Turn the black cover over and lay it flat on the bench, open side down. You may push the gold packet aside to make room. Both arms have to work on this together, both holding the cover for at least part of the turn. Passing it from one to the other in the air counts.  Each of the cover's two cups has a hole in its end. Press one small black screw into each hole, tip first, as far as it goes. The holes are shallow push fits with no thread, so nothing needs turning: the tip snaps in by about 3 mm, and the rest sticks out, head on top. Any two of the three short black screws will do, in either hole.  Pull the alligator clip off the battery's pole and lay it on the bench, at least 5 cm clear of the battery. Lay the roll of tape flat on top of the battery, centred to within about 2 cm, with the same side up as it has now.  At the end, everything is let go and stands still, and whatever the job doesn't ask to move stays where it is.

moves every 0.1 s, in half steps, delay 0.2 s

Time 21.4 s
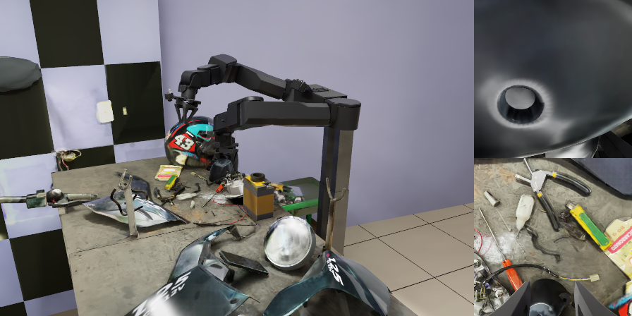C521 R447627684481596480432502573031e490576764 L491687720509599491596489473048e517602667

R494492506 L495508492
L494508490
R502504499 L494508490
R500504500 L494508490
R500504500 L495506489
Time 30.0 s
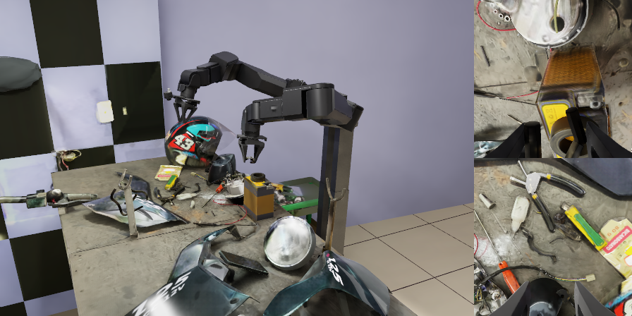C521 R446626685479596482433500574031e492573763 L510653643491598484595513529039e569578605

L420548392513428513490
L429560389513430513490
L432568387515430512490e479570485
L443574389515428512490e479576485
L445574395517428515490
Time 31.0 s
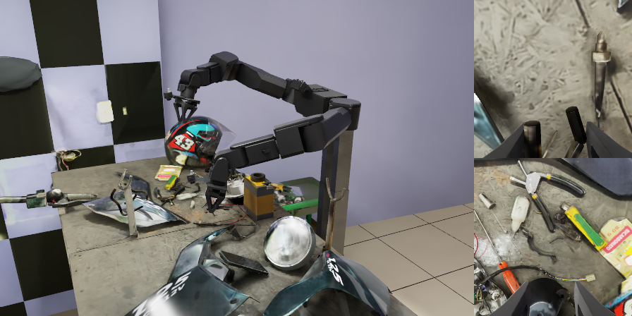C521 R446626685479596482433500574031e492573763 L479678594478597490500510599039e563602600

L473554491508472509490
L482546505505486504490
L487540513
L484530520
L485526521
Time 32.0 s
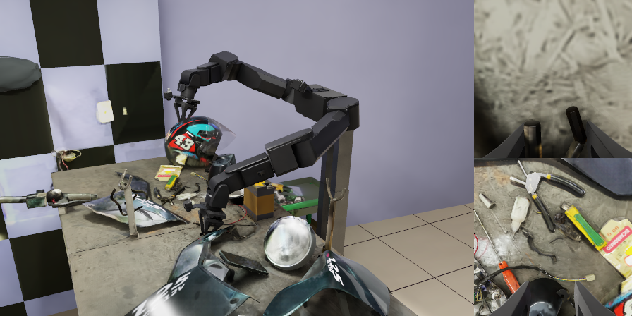C521 R446626685479596482433500574031e492573763 L474697584472595487464502593039e556616603

L486504523
L489504519
L494502509
hold
hold
hold
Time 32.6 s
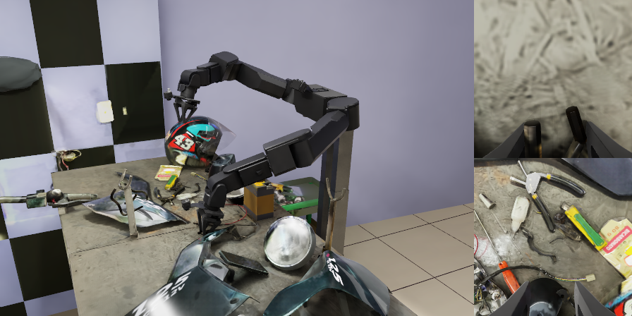C521 R446626685479596482433500574031e492573763 L472698587472595489465501594039e555616604

hold
L501500502500500500517
L500500500500500500517
L499500503500502500515
hold
hold
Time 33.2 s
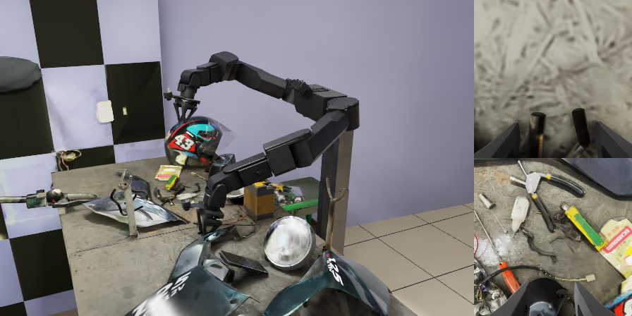C521 R446626685479596482433500574031e492573763 L472698586472595489465501594051e555616604

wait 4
L503490501
L507478500
L515452505
L522426500
L504418488486514511500
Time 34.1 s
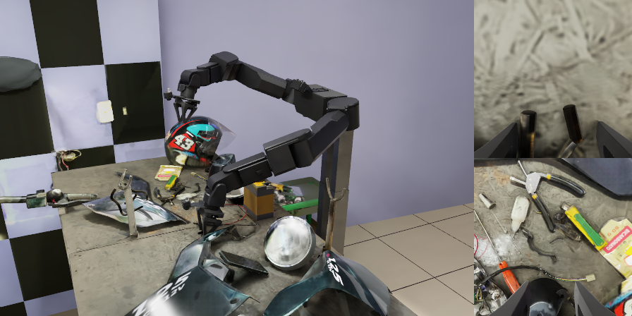C521 R446626685479596482433500574031e492573763 L473697589472596490467501594054e555616603

L483434485471530518500
L472458504467542519500
L465464513464550521500
L465468513464552521500
L467470516465550520500
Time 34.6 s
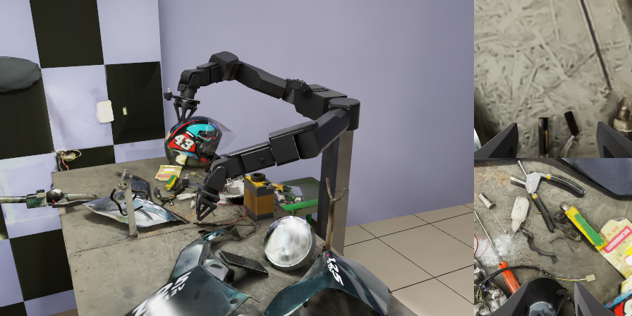C521 R446626685479596482433500574031e492573763 L468683590459589481485514598054e559608601

L471474518466552517500
L472476527466554517500
L478480528466554517500e507500496
L482486535466556514500e507504496
L488492536471554514500
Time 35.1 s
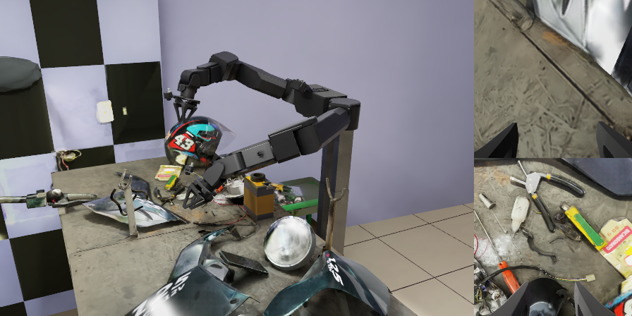C521 R446626685479596482433500574031e492573763 L457676597431570482532551580054e558605602

L498506530466552510500
L505510523464554506500
L504504526467556507500e507506496
L501494521465554508500e508508495
L501494513469550510500
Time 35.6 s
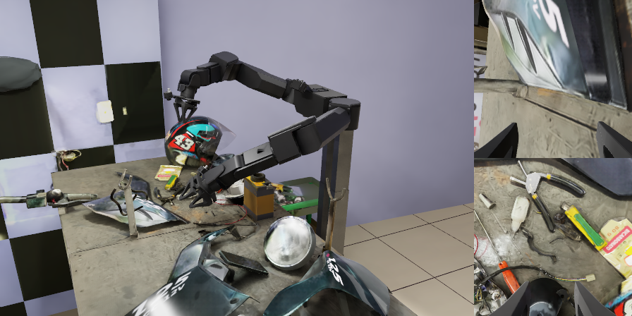C521 R446626685479596482433500574031e492573763 L455677607420560503557575533054e558605602

L512508500462550508500
L514508496461550506500
L507496503461552506500e502504499
L500484507462552508500e502506499
L497480514470550509500
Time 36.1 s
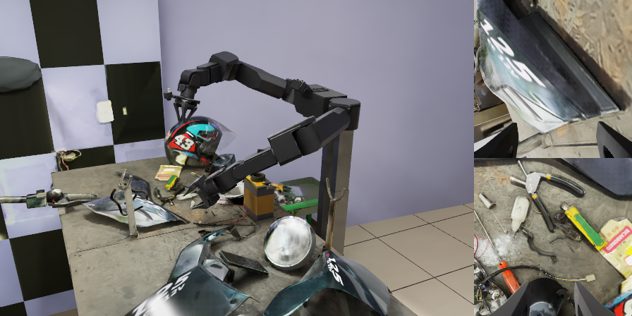C521 R446626685479596482433500574031e492573763 L458679613425561526555579474054e557606603

L509504511463552505500
L512504516459554502500
L509494518462554503500e492500505
L506490517462554503500e495502503
L506492520468550506500
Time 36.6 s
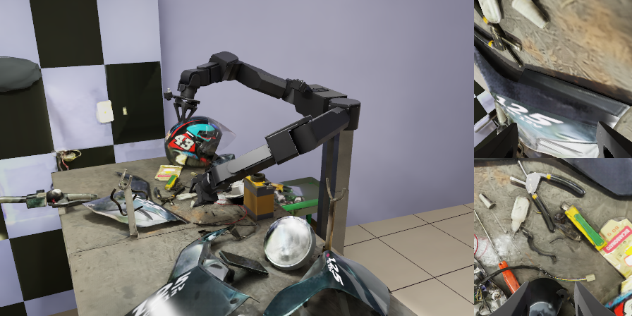C521 R446626685479596482433500574031e492573763 L461680619441570541525563427054e555605604

L517516520461554499500
L519516523462556496500
L514506515463554498500e483500514
L514502510461554499500e488504510
L510504512468552499500
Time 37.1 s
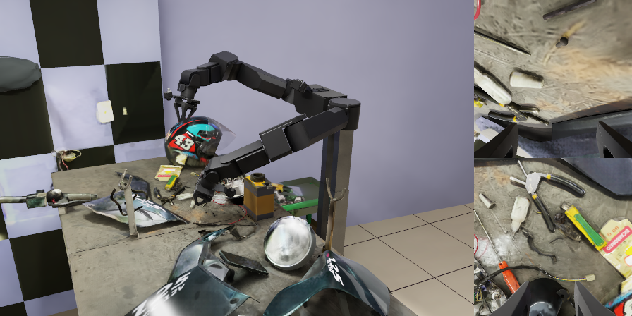C521 R446626685479596482433500574031e492573763 L467683625465585540479534408054e550605608

L519524514465554494500
L515526512462554493500
L516524506461554491500e473510522
L506520498468546494500e479518516
L498524508483534496500
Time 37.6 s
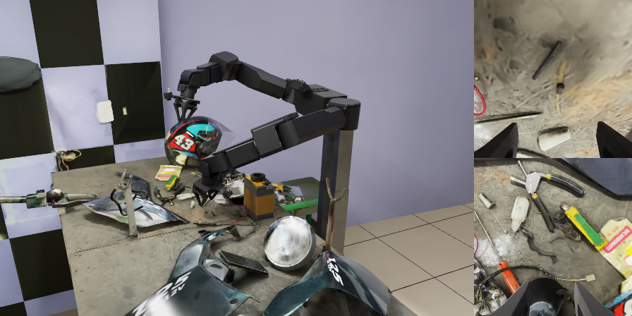C521 R446626685479596482433500574031e492573763 L473689628488597520434507425054e544605613

L505538497484520494500
L505532497491510496500
L502518489494504499500e502520496
L504508491e506516491
L500502496
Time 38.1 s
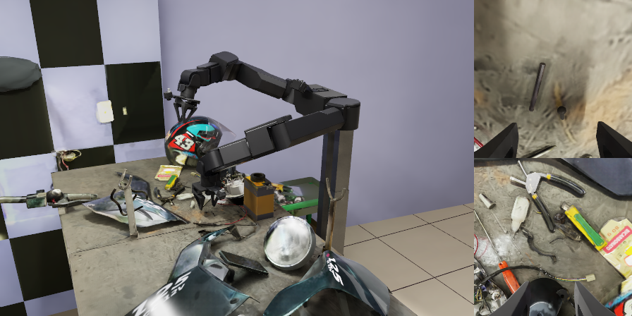C521 R446626685479596482433500574031e492573763 L473694629495600507418499443054e540608617

L502498489
L501496490
L501496490
L499498491
L501498490
L502498492
L501498494
L501500494
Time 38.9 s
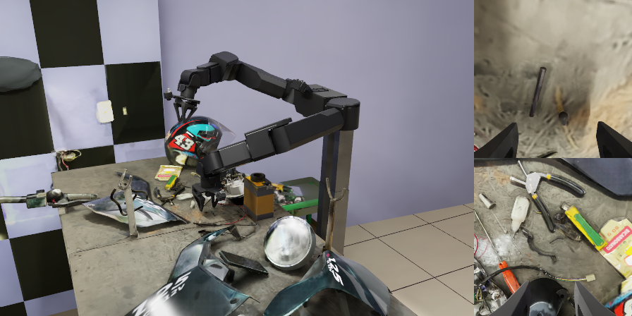C521 R446626685479596482433500574031e492573763 L473695630495600507418500443054e540610617

hold
hold
hold
L500500496500498500467
L498502494500498500467
L497508495500498500480
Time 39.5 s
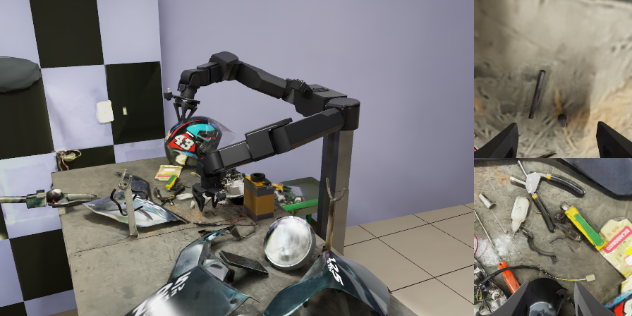C521 R446626685479596482433500574031e492573763 L473695629495600507418500443054e540610616

L498514497
L500520500
L502524506
L501520509e498522501
L499518510e498520501
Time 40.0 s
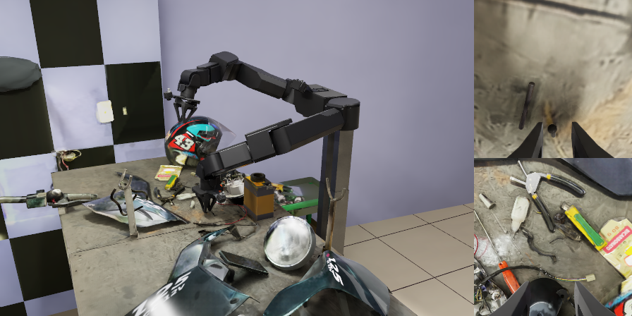C521 R446626685479596482433500574031e492573763 L473696626494600506419499441019e540611616

L498514515
L500510507
L499506510
L500506512
L501506509
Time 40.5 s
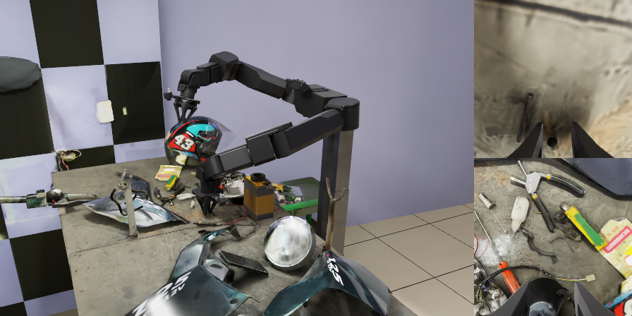C521 R446626685479596482433500574031e492573763 L473699626494600507419499441019e540613616

L500504507
L500504507
L500504507
L500504507
L500504507
L500504507
L500504507
L498498508
L499494510
L499488513
L499480513
L496480512
L495484508
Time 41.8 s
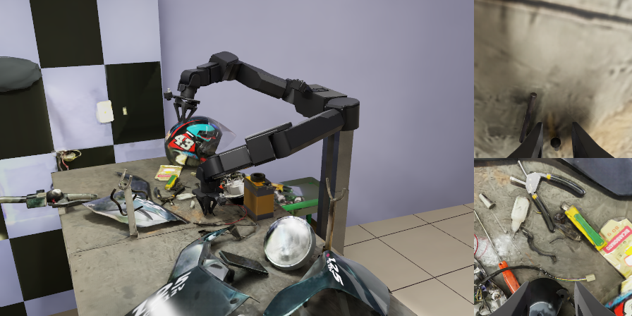C521 R446626685479596482433500574031e492573763 L473699627495600506419500442020e540614616

L493492504
L493498504
L494500502
L496502500
L498502497
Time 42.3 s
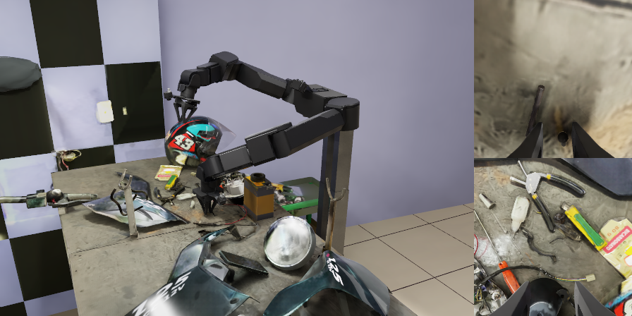C521 R446626685479596482433500574031e492573763 L473699629496600507418501442020e540614616

L498504497
L498504497
L498504497
L498504497
L498502497
L499504498
L500504496
L500504496
L500504496
L500500496
L500498496
L498498494
L500498493
L499498491
L499498491
L498498489
L498498489
L498498489
L500498493
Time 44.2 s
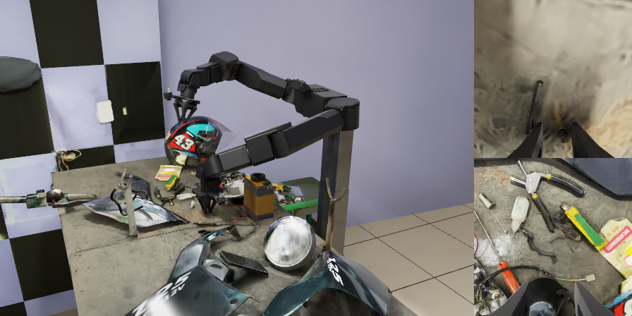C521 R446626685479596482433500574031e492573763 L473699629495600507418500443020e539614617

L500498496
hold
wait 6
L499498498500498500481
L499500498500498500481
L500500500500500500493
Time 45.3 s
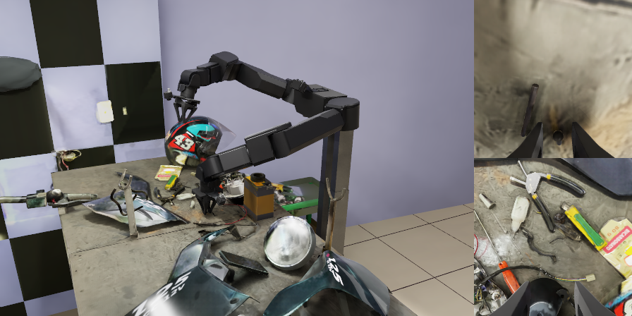C521 R446626685479596482433500574031e492573763 L473699628495600507419500442020e539614617

hold
L501494502
L501486502
L502468503
L500448507503500501496
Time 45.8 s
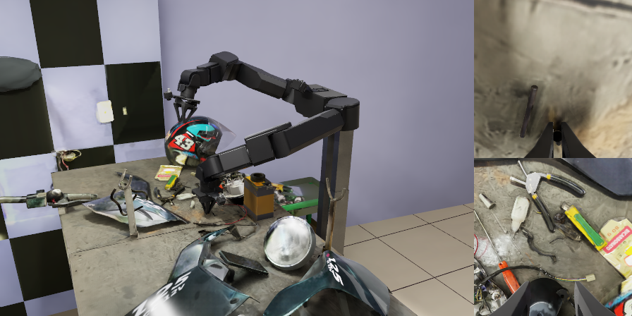C521 R446626685479596482433500574031e492573763 L473699628495600507419500442006e540613616

L513418520514498500496
L530400528524496497496
L554394544540492491496
L568394561551490487496
L581406564555490482496
